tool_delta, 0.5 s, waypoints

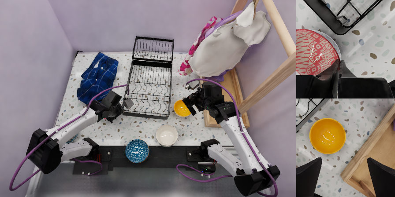R 245 755 412, -24 70 67, 77 -28 57, 87. L -196 871 379, 15 91 39, 60 23 -77, 3. Camera 944, 0 87 49, 100 0 0

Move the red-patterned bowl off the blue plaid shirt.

R500500500 L500575455525483443497
